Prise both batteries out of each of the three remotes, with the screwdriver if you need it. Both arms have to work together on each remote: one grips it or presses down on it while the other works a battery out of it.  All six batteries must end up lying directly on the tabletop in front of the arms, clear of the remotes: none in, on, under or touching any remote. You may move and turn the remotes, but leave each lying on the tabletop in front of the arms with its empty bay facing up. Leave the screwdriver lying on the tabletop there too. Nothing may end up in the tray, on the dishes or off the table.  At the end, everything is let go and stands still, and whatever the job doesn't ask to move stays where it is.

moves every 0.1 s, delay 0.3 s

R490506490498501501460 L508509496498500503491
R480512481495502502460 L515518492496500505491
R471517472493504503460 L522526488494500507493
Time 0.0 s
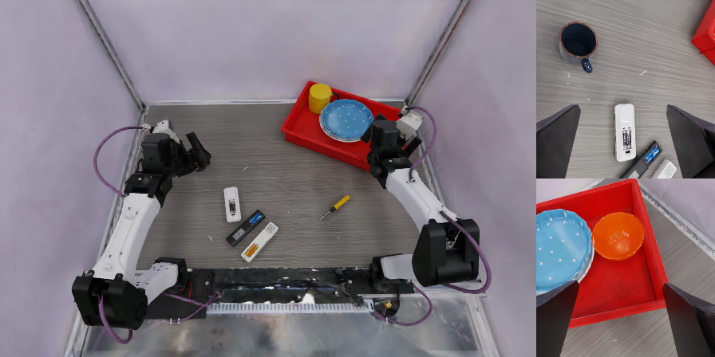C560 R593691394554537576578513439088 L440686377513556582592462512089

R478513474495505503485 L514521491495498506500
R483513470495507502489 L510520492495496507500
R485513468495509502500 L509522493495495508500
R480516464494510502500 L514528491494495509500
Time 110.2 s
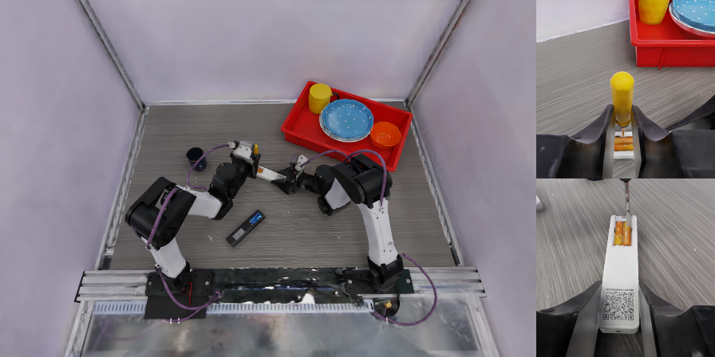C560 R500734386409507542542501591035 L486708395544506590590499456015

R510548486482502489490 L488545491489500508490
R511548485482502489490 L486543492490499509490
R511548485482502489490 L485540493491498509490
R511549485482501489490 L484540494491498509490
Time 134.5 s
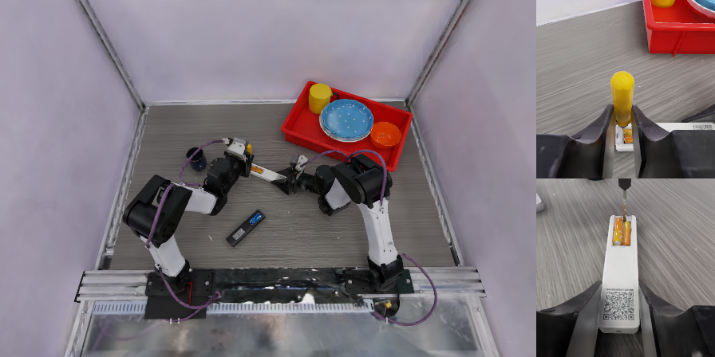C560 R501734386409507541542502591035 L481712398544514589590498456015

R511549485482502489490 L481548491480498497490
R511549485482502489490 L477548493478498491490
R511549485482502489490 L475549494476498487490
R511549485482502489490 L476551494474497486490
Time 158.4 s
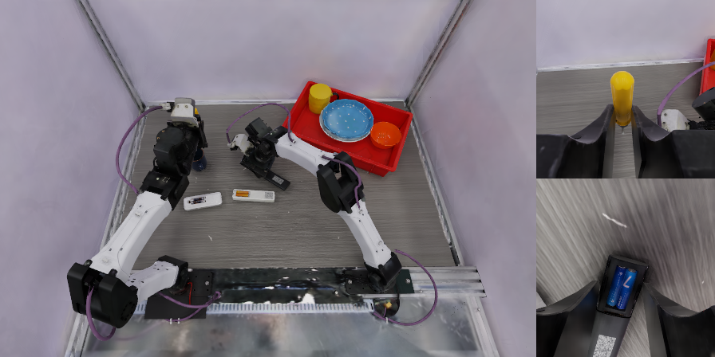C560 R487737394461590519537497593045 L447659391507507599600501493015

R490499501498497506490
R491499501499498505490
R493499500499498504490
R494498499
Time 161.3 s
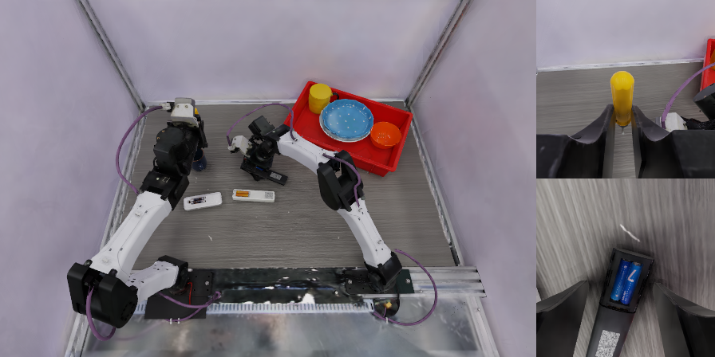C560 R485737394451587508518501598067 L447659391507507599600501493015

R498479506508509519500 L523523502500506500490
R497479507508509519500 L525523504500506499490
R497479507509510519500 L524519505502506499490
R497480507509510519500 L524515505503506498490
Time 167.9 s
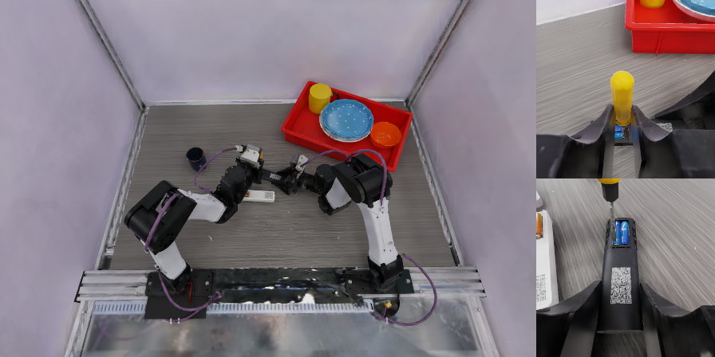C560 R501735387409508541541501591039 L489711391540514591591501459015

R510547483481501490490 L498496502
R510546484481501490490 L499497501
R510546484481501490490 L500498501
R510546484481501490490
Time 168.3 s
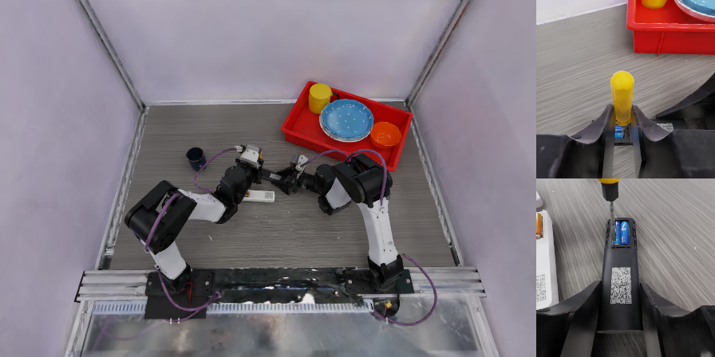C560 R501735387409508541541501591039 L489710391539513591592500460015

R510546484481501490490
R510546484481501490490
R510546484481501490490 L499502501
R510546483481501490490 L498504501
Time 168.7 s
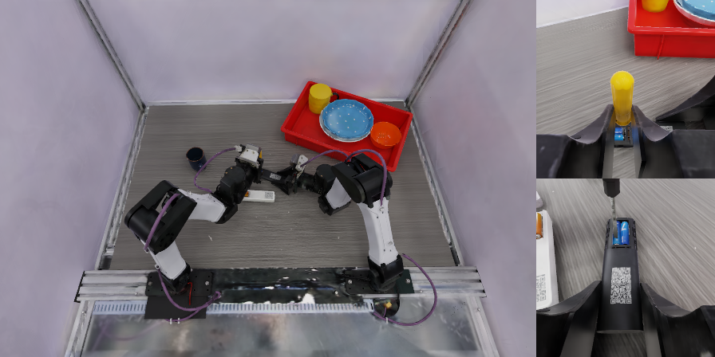C560 R501735387409508541541501591039 L489710392539512591592500461015

R510547483481501490490 L498506501
R510546484481501490490 L499506500
R510546484481501490490 L498512498497500502490
R510546484481501490490 L497517497495500504490
R510546484481501490490 L497523495493501505490
R510546484481501490490 L497530493491501506490
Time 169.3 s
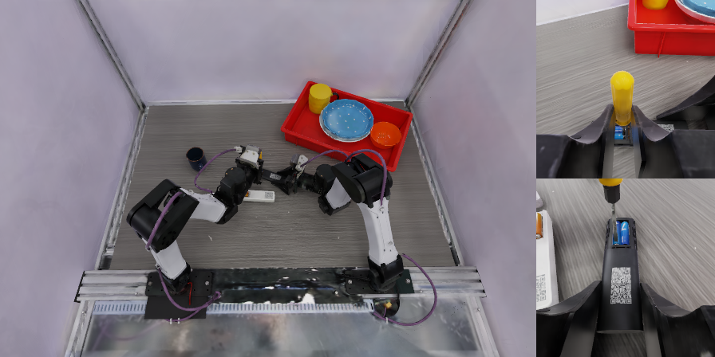C560 R501735387409508541541501591039 L489711391539512591592500461015

R510546484481501490490 L498530492490502506490
R510547483481501490490 L500531490490503506490
R510546483481501490490 L500531490489503506490
R510546484481501490490 L501531489489504506490
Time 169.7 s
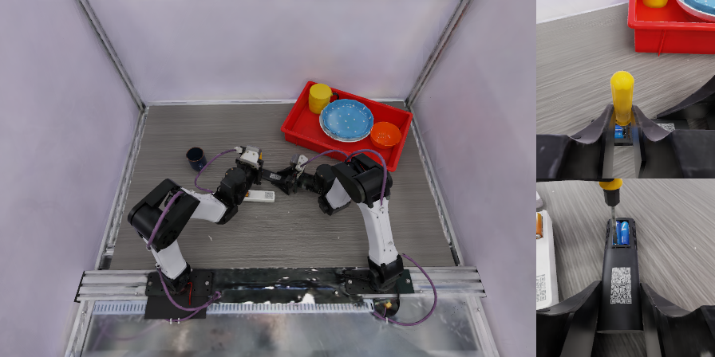C560 R501735387409508541541501591039 L489712391539513591592500461015

R510546484481501490490 L501530489489504505490
R510546484481501490490 L502530489489504505490
R510546484481501490490 L504530488489505505490
R510546484481501490490 L504526489491505504490
R510546484481501490490 L505523489492505504490
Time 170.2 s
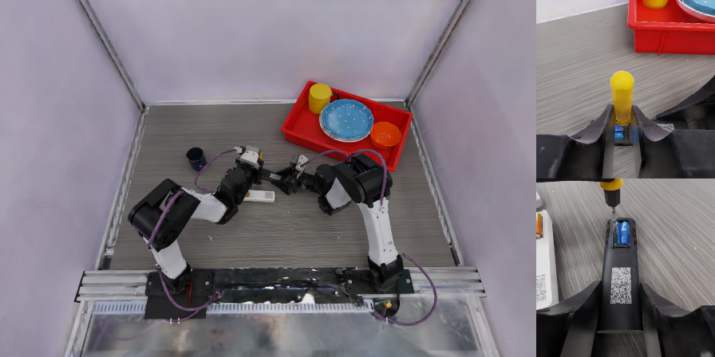C560 R501735387409508541541501591039 L489712392539512591592500461015

R510546484481501490490 L505522489492505503490
R510547484481501490490 L506522489492506503490
R510546484481501490490 L508521488492506502490
R510547483481501490490 L509521487491507502490
R510547484481501490490 L510521487491508502490
R510547484481501490490 L508529486490507503490
R510546484481501490490 L507535485490506505490
R510547483481501490490 L506539485489505506490
R510547483481501490490 L505539485489505506490
R510546484481501490490 L502541485488504508490
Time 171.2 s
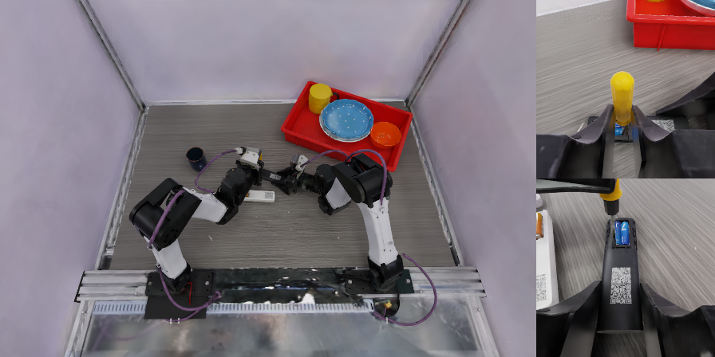C560 R501735387409508540541501591040 L489714391539515591592499461015

R510546484481501490490 L499543485487504509490
R510546484481501490490 L497544485487503511490
R510547483481501490490 L495546485486503512490
R510546484481501490490 L492548485486502513490
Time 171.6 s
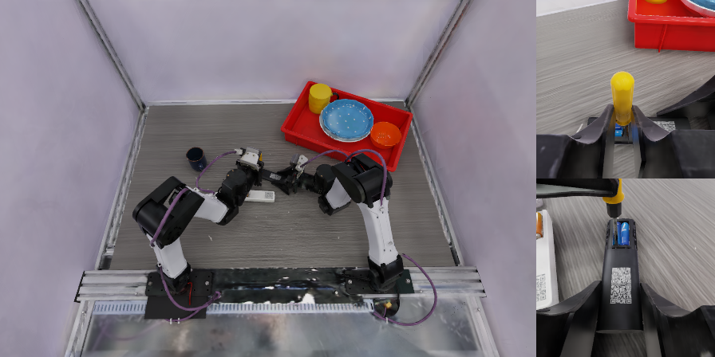C560 R501735387409508540541501591039 L489715392538513591592498461015

R510546484481501490490 L491549485486501513490
R510546484481501490490 L491549485485502513490
R510547483481501490490 L492549485485502513490
R510546484481501490490 L493549485485502513490
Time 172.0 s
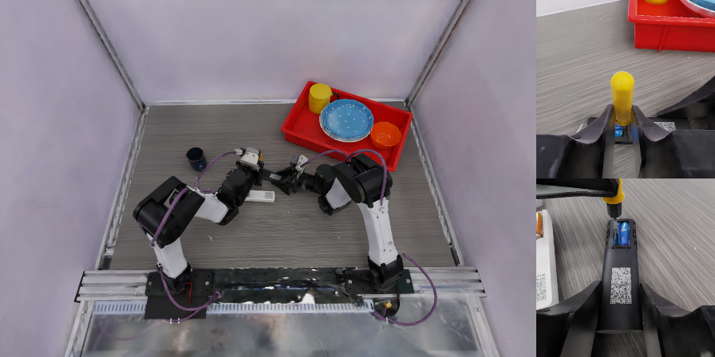C560 R501735387409508540541501591039 L489715392538513591592498462015

R510546484481501490490 L492549485485502514490
R510546484481501490490 L492549485485502513490
R510547483481501490490 L492549485485502513490
R510546484481501490490 L493549485485502513490
R510546484481501490490 L492548485485502513490
R510546484481501490490 L492547486485502513490
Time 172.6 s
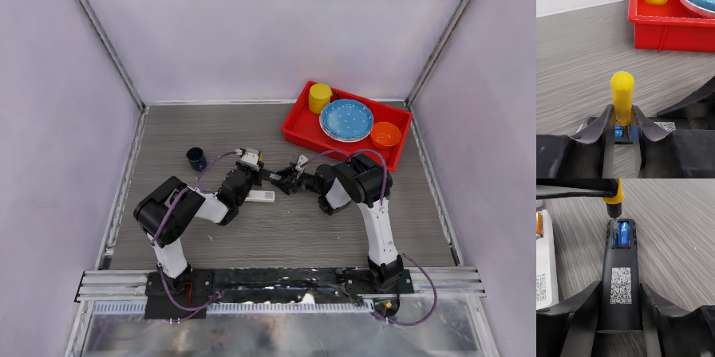C560 R501735387409508540541501591039 L489715391538512592592498462015

R510546483481501490490 L492548486485502514490
R510546484481501490490 L496547484488502520490
R510546484481501490490 L499547484492501527490
R510546484481501490490 L504546482495502532490
R510546484481501490490 L507545482497503534490
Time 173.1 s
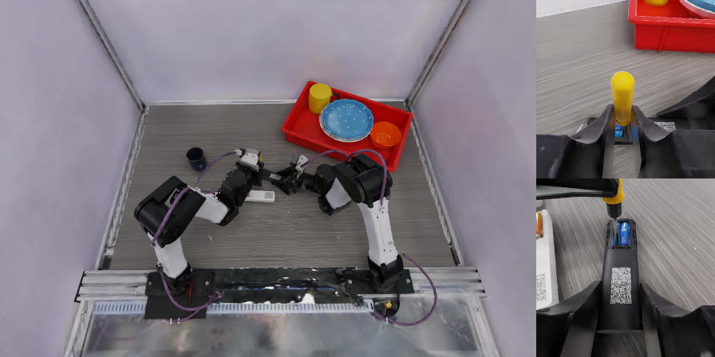C560 R501735387409508540541501591039 L489715391538512592592498462015

R510546484481501490490 L509546482498504535490
R510546484481501490490 L510546482499505536490
R510547483480501490490 L512545482500506537490
R510547483480501490490 L513545483500506538490
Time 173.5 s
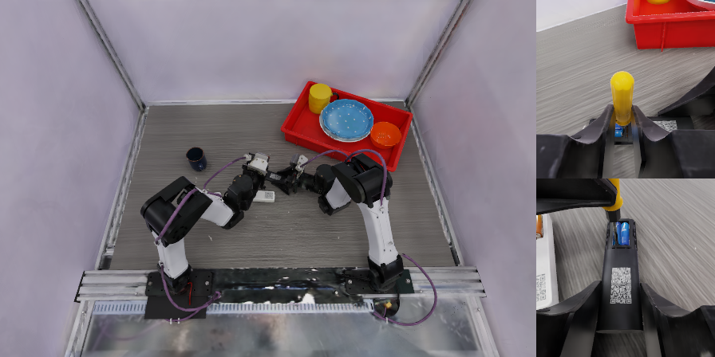C560 R501735387409508540541500591039 L492715390535509593592513464015

R510546483480502490490 L515541484502507537490
R510546484480502490490 L517538485503507537490
R510546484480502490490 L514529488502507530490
R509545485481501491490 L512518492501506520490
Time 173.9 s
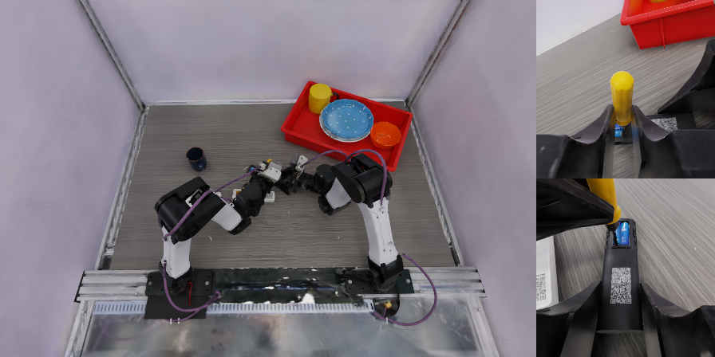C560 R501735387409508540541500591039 L495716388532505595590531468015

R510546484481502491490 L513503494500505511490
R510546484480501490490 L515491496501504505490
R510546484480501490490 L515482497498503500490
R510546485480502490490 L514474497496503495490
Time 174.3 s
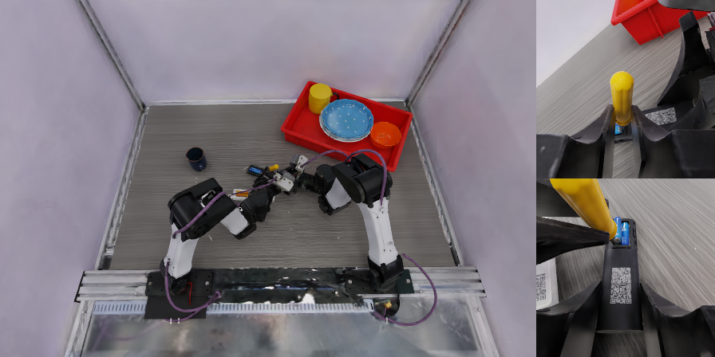C560 R501735387409508540541500591039 L499718385533504594579554470015

R510547484480502490490 L508463500493502487490
R510546484480502490490 L502454503491502479490
R510546485480502490490 L489459512490501476490
R510546485480502490490 L478469520489501475490
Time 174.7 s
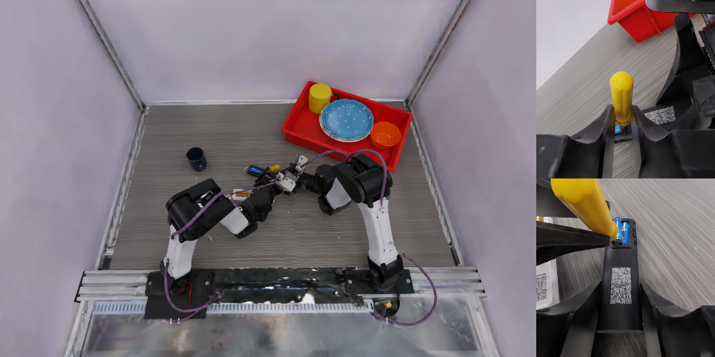C560 R501735386409508540540500592039 L499718385534507594577555468015

R510546485480502490490 L473481523490501479490
R510546485480502490490 L471488522489502480490
R510547485480502490490 L475489517490504481490
R510547485480502490490 L477487514491505481490
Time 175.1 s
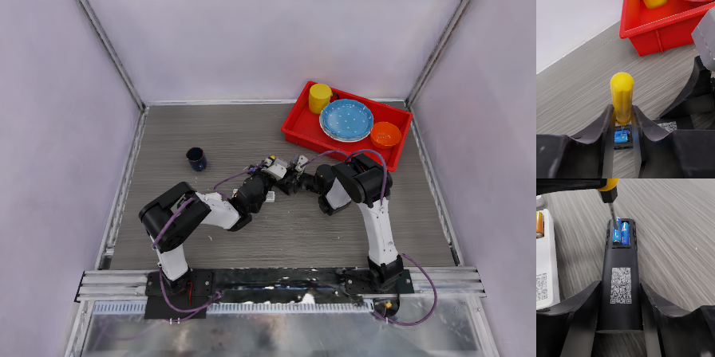C560 R501735386409508540540500592039 L495708388534508594587536466015

R510546485480502490490 L479485513493504482490
R510546485480502490490 L485486510494505484490
R510546485480502490490 L490488507496505486490
R510546485480502490490 L492487505497504488490
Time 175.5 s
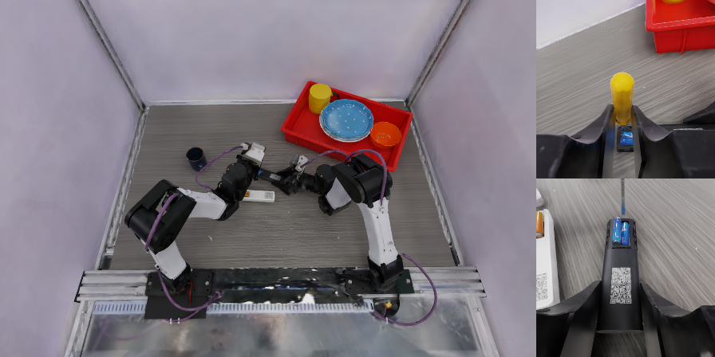C560 R501735386409508540540500592039 L486709395533513593591520465015

R510547484480502490490 L495484504499504490490
R510547484480502490490 L498487502500503492490
R510546485480502490490 L500488501502503494490
R510546485480502490490 L501490500502502495490
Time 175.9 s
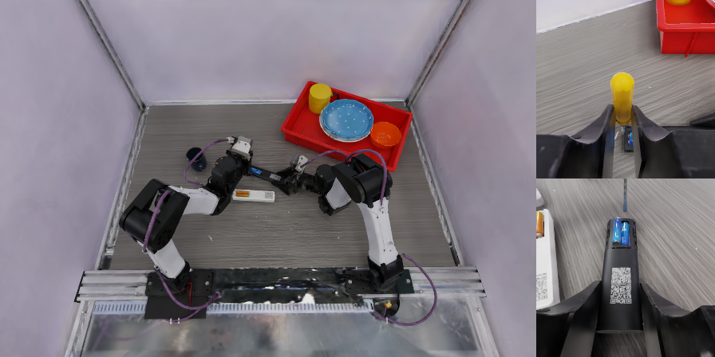C560 R501735386409508540540500592039 L480710398535516592593506464015

R510546485480502490490 L500493501503502496490
R510546485480502490490 L500493503504501496490
R510547485480502490490 L500492503504501497490
R510547485480502490490 L500490503504501497490
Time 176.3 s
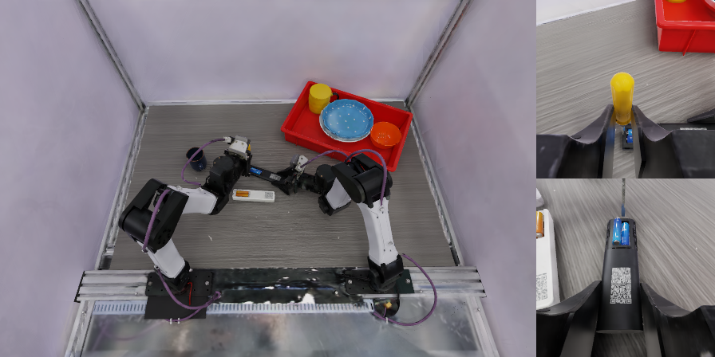C560 R501735386409508540540500592039 L479711398537518591593502462015

R510546485480502490490 L499489503503501497490
R510547485480502490490 L499489503503501497490
R510547485480502490490 L499489503503501498490
R510546485480502490490 L499489503503501498490
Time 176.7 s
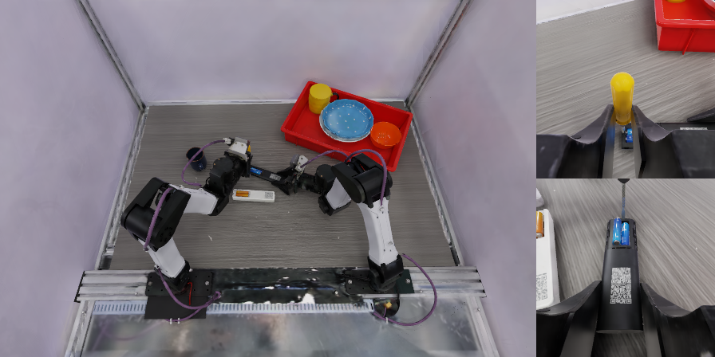C560 R501735386409508540540500592039 L479712398537517591592501462015

R510546485480502490490 L500489503503501498490
R510546485480502490490 L500490502503501498490
R510547485480502490490 L501491502502501498490
R510547484480502490490 L501492501
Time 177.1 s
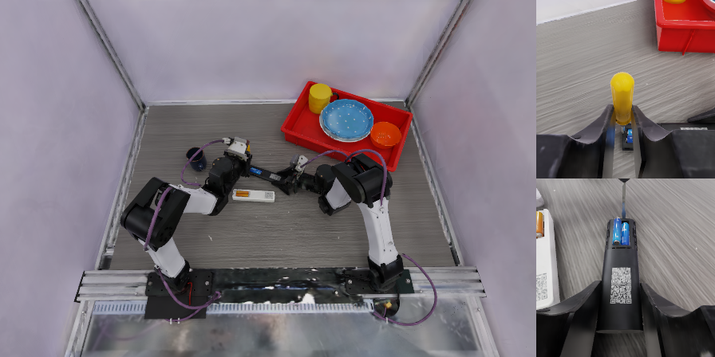C560 R501735386409508540540500592039 L479712398538516591592501462015

R510547485480502490490 L501494501
R510546485480502490490 L501494501
R510546485480502490490 L500494501
R510547485480502490490 L500494501
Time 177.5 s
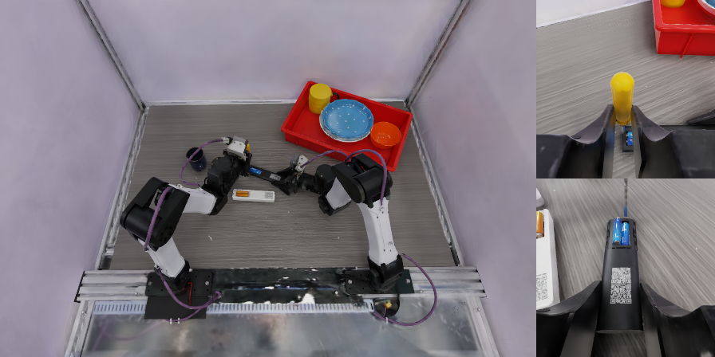C560 R501735386409508540540500592039 L479711399539515591592500461015

R510547484480502490490 L500495501
R510546485480502490490 L500496501
R510546485480502490490 L500498501
R510546485480502490490
R510547485480502490490
